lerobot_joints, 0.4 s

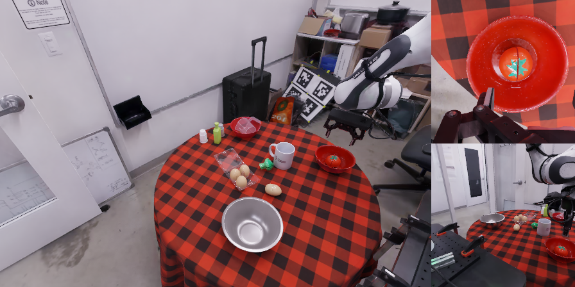R joints -29 39 -7 -112 11 153 39, 503 -358 136, 4 0 -100, 99 14 4, 87. Camera 302 502 741, 59 -51 -63, -68 -73 -5
{"j1.pos": -29.1, "j2.pos": 39.0, "j3.pos": -6.8, "j4.pos": -111.9, "j5.pos": 10.6, "j6.pos": 152.6, "j7.pos": 38.9, "grip.pos": 99}

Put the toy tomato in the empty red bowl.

{"j1.pos": -27.7, "j2.pos": 38.7, "j3.pos": -8.3, "j4.pos": -112.3, "j5.pos": 9.6, "j6.pos": 151.0, "j7.pos": 39.7, "grip.pos": 100}
